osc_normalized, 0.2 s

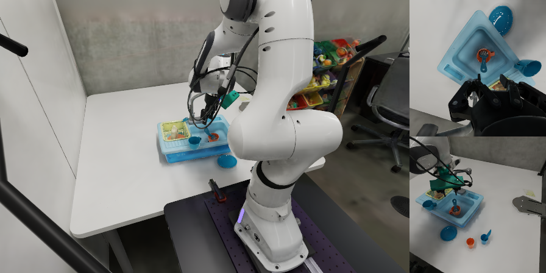R 577 -44 178, 15 12 -98, -62 79 0, 59. Camera -328 317 796, 75 -29 -59, -36 -93 0

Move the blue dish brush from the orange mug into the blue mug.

[0.006, 0.002, -0.034, 0.000, 0.000, 0.000, -0.34]
